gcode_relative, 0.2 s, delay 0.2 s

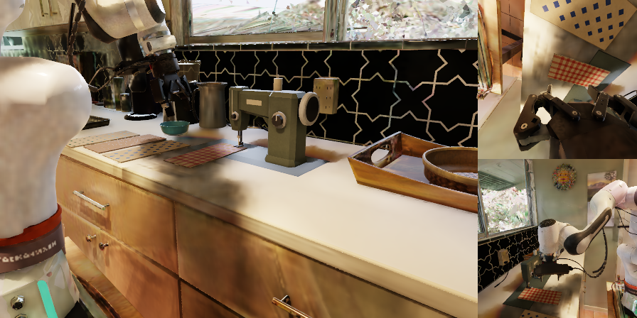R 454 249 133, 13 -27 -95, 91 42 1, 89. Camera -74 -563 293, 65 70 -29, 73 -68 0

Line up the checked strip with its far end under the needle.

G91 G1 X0.6 Y0.3 Z0.2
